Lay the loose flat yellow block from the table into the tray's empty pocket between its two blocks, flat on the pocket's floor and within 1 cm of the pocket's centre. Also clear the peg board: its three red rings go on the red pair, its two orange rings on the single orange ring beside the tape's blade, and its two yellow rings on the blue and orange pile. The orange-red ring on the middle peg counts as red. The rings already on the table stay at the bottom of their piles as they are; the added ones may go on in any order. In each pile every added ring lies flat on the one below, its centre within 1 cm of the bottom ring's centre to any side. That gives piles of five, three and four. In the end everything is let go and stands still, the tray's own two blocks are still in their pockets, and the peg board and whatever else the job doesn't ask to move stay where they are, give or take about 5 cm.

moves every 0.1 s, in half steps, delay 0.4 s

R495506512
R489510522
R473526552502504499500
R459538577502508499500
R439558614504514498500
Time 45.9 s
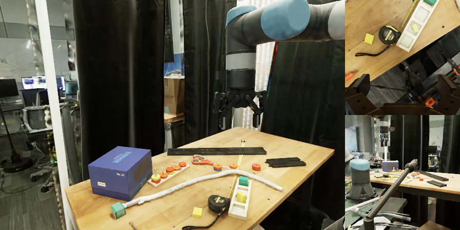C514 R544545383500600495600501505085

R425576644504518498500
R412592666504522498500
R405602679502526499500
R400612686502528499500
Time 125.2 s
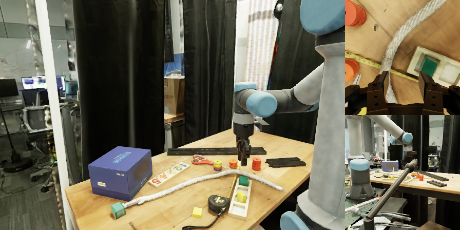C514 R560596425500600500489500401039

R333512345500520500500
R350512361500518500500
R367510375500514500500
R395510401500510500500
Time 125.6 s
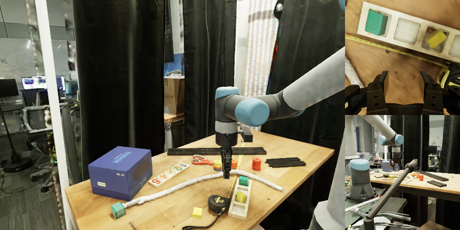C514 R538597407500600500480500402039

R421506424500506500500
R449504452
R470502473
R484502486
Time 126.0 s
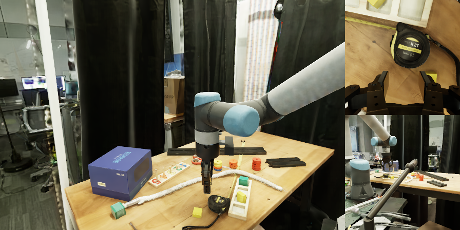C514 R520598390500600500473500404039

R493500495
R495500498
hold
hold
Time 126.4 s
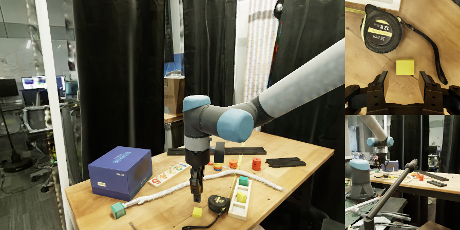C514 R514599385500600500472500404039

hold
hold
hold
hold
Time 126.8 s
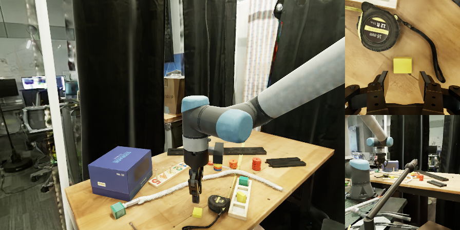C514 R514599384500600501472500404039

R503510501
R501520502
R502540504
R503556501
R504564500500498500500
R504566498
R504560498
R505554497
R505542497
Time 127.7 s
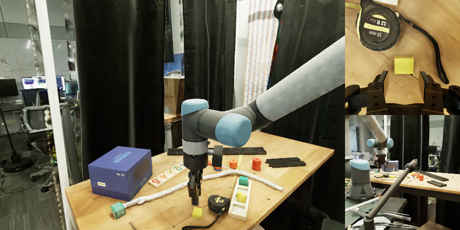C514 R513603385500600501472501404039

R505532497
R505522497
R504514495
R504510495
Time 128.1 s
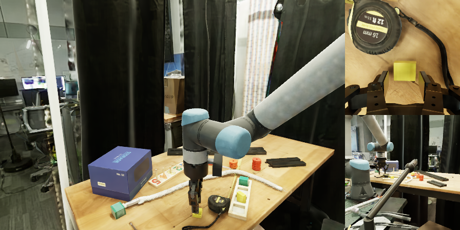C514 R513610385499600501473501404039

R504506495
R503504496
R504502498
hold
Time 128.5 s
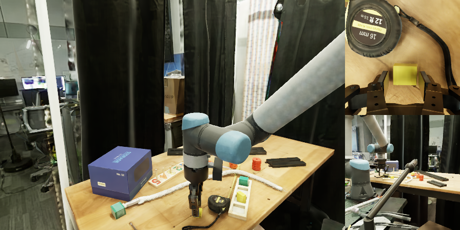C514 R514612385499600501473501404039

hold
hold
hold
hold
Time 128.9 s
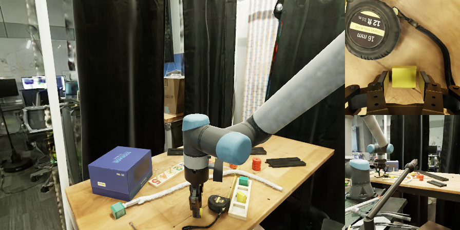C514 R514613385500600501473501404039

R498498501500500500476
R498498501500500500476
R498498501500500500476
hold
R498494501500500500486
R498488501500500500486
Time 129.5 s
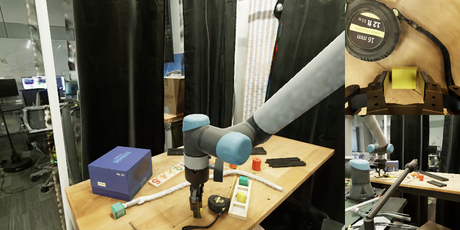C514 R514613385500600500473500404039

R498474501500500500486
R498460501
R501446502
R505436504
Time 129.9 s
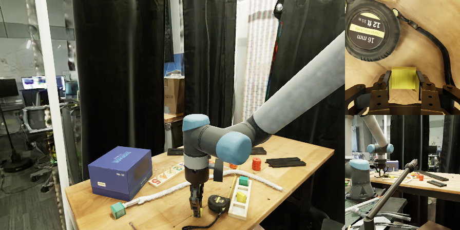C514 R514613385500600500473500404029

R520430512500484500490
R535426520500470500490
R561434532500448500490
R580440542501432502490
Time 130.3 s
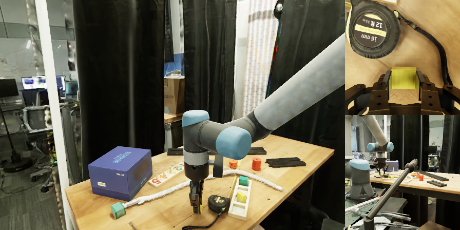C514 R514607385500600500473500404029

R598454551501414502490
R610468556501402502490
R617480557500392500490
R619490556500386500490
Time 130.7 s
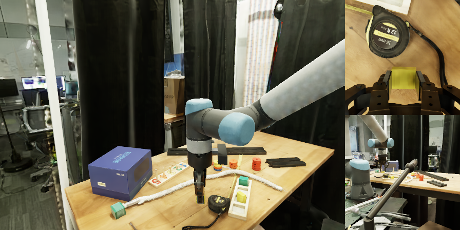C514 R519600387500600500487500401029

R615496554500384500490
R610500549500384500490
R599502544500390500490
R588502540500396500490
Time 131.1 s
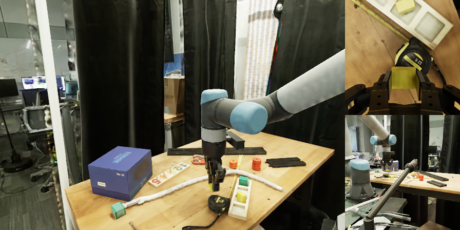C514 R534596395500600500534500406029

R574502534500408500490
R564502528500420500490
R548502518500442500490
R534502514500462500490
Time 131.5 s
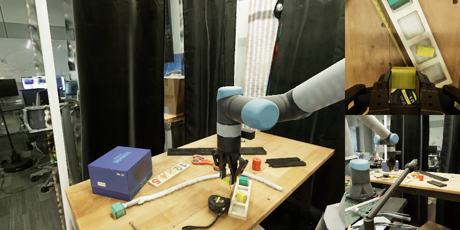C514 R545595401500600500569500428029

R522502507500478500490
R513502504500490500490
R509502500
R506502499
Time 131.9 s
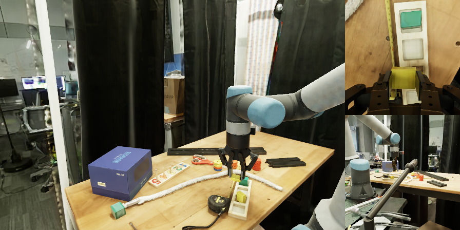C514 R552595404500600500588500452029

R504502498
hold
hold
hold
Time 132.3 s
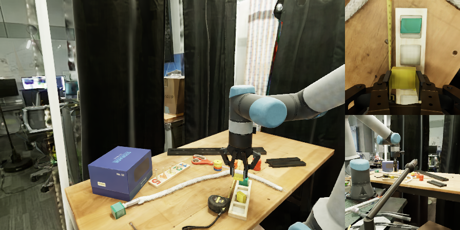C514 R553595405500600500590501456029

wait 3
R505504504
R511510508
R518526513
R524542517
R523554515
R520562512
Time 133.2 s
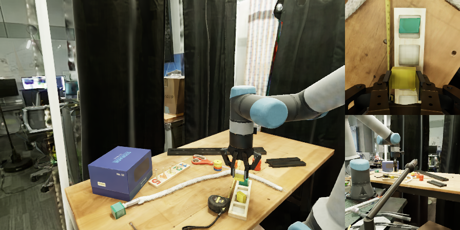C514 R554596405500600500590501456029

R513560509
R509558504
R505550502
R503544501
